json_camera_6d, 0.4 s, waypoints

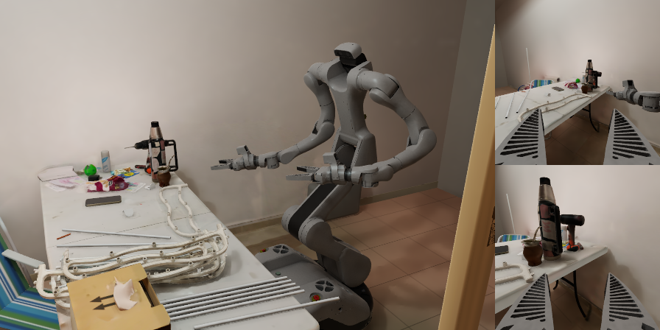R -174 -1 2486, -92 8 39, 34 -32 88, 104. L 206 35 1944, -88 -2 47, 46 -30 84, 119. Base. Camera 941, 0 -94 -34
{"right": {"position": [-0.174, -0.001, 2.486], "rotation": [-0.196, -0.945, -0.263, 0.344, -0.317, 0.884], "gripper": 0.104}, "left": {"position": [0.206, 0.035, 1.944], "rotation": [-0.124, -0.953, -0.277, 0.458, -0.302, 0.836], "gripper": 0.119}, "base": [0.000, 0.000, 0.000]}

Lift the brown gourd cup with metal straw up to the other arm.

{"right": {"position": [-0.174, 0.000, 2.486], "rotation": [-0.202, -0.942, -0.268, 0.341, -0.324, 0.882], "gripper": 0.104}, "left": {"position": [0.206, 0.036, 1.945], "rotation": [-0.125, -0.953, -0.277, 0.457, -0.303, 0.836], "gripper": 0.119}, "base": [0.020, 0.006, -0.010]}
